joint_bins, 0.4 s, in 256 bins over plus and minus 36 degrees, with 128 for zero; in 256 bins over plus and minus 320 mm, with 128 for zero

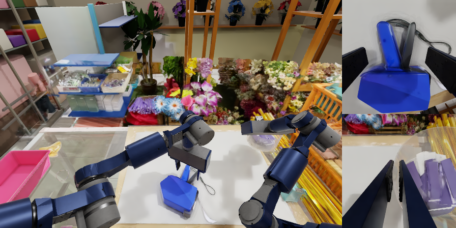R joints -59 121 130 -111 -16 83 -44, 664 -344 158, 66 0 -75, 0 -100 0, 7. L joints -139 -131 139 -37 -13 90 -31, 524 -58 69, 12 -6 -99, -50 -87 -1, 85. Torso joints 646. Base. Camera 111 1 659, 81 2 -58, 1 -100 -2

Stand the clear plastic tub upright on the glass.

128 128 128 128 128 128 128 0 126 138 106 115 116 126 171 255 128 128 128 128
